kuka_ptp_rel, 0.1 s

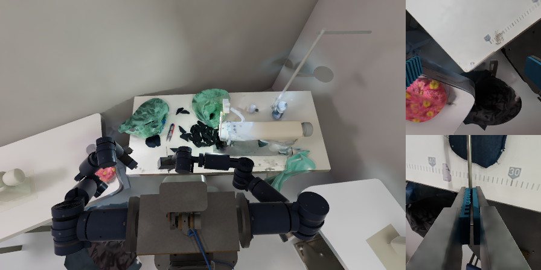R joints 148 -122 8 55 58 -73 -103, 275 133 44, -5 36 -93, 11 -93 -36, 3. L joints -116 -77 139 -135 -41 135 -35, 305 333 128, 0 -1 -100, -65 -76 0, 92. Camera 1 -37 1238, 37 -2 -93, -4 -100 1

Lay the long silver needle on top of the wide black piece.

R: PTP_REL {A1 -0.48, A2 -0.14, A3 -0.47, A4 -0.77, A5 -0.12, A6 0.71, A7 -0.37}
R: GRIP(0.0)
L: GRIP(91.9)
